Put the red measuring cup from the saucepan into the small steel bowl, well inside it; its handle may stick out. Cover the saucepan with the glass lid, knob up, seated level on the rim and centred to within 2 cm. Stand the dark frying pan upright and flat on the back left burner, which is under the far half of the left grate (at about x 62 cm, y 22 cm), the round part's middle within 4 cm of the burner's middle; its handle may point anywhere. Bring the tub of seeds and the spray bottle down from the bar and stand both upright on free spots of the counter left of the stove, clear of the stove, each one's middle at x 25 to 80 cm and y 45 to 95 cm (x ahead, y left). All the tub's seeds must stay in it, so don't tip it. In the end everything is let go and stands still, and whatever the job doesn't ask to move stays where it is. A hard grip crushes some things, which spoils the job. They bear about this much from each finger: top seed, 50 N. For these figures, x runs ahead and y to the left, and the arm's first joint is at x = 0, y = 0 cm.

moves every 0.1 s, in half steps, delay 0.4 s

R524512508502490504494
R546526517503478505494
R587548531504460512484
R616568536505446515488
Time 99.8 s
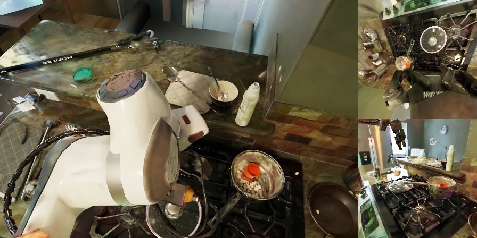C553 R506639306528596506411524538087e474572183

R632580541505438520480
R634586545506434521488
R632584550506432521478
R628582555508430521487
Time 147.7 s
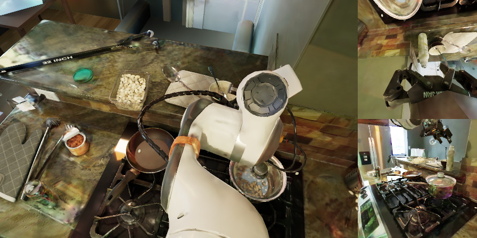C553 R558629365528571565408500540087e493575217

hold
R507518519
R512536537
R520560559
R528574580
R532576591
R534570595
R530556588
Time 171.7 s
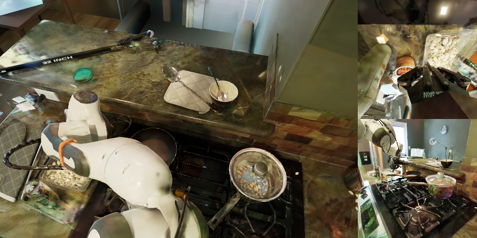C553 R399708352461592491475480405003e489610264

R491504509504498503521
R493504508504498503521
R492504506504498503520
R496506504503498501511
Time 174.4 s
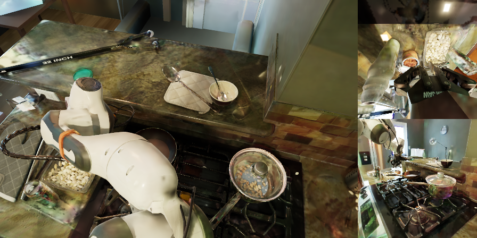C553 R403692357459591495475483405024e491606261

R507494483494498501500
R508494485494498501500
R508494485494498501500
R507492487
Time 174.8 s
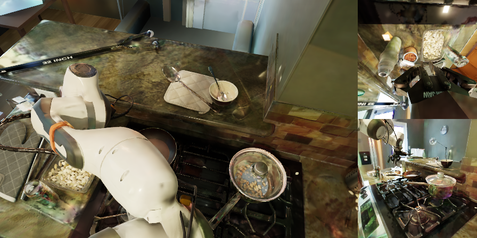C553 R404682357460591496475484405024e490602258

R504492491
R502494495
R501496497
hold
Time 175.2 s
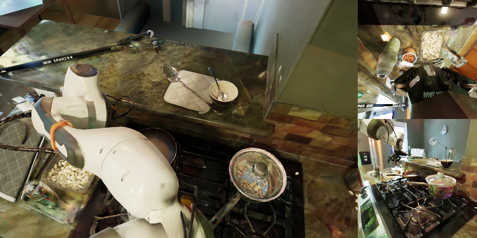C553 R405682356460591494475482405024e491601258

hold
hold
hold
hold
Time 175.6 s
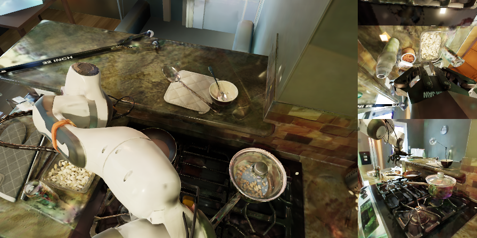C553 R405681355459591492476481405024e491601258

hold
hold
hold
hold
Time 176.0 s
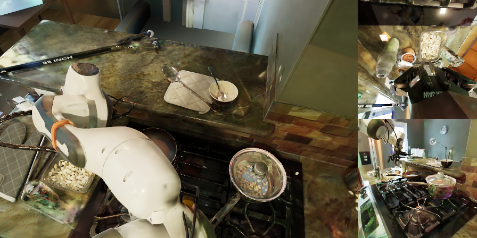C553 R405681355459591492476481405024e491601257

hold
hold
hold
hold
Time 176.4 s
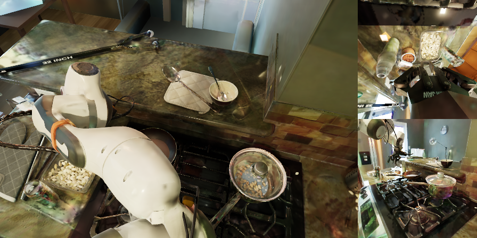C553 R405681355459591492476481405024e491601257

hold
hold
hold
hold
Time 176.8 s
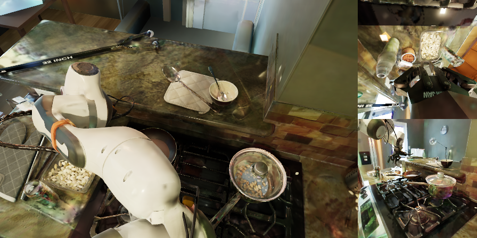C553 R405681355459591492476481405024e491601257

done
